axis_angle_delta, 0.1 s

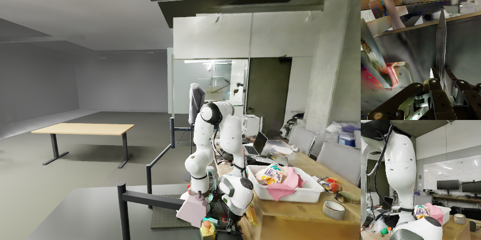R 149 -162 111, -18 17 -97, -16 -98 -14, 10. Camera -115 -976 913, -1 98 -20, 100 1 0

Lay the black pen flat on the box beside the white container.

position: 0.6 0.1 -0.2; rotation: 0.17 0.60 0.79 1.1; gripper: 0.0
